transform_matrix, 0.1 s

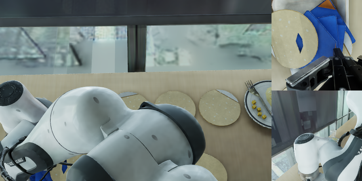R 495 463 71, 1 1 -100, 8 100 1, 2. Camera -10 190 1211, 53 0 -85, -1 -100 0
matrix: -0.996 0.084 0.007 0.495 0.084 0.996 0.009 0.463 -0.006 0.009 -1.000 0.071; gripper: 0.002

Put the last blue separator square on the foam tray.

matrix: -0.996 0.086 -0.002 0.499 0.086 0.996 0.005 0.479 0.002 0.005 -1.000 0.066; gripper: 0.000
